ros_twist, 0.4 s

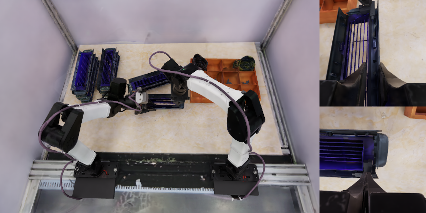R 288 -62 130, 30 6 -95, 1 -100 -6, 0. L 273 48 104, 5 -95 -30, -99 -1 -15, 18. Camera -184 -40 956, 48 6 -88, 3 -100 -6

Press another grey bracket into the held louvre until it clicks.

right_twist: {linear: {x: 0.000, y: 0.002, z: -0.033}, angular: {x: -0.04, y: 0.07, z: 0.00}}
right_gripper: {position: 0.000}
left_twist: {linear: {x: -0.001, y: 0.001, z: 0.000}, angular: {x: 0.00, y: 0.00, z: 0.00}}
left_gripper: {position: 0.000}
